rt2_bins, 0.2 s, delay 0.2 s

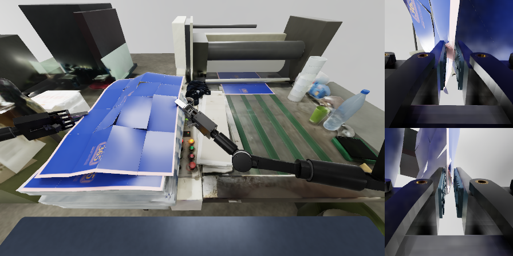R 610 63 311, 67 70 25, -41 7 91, 9. L 607 526 248, 68 -71 -19, -1 24 -97, 9. Base. Camera 110 1 647, 71 0 -70, 0 -100 -1

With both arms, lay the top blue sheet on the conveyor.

0 127 127 129 126 144 128 255 128 128 136 133 128 127 255 128 128 128
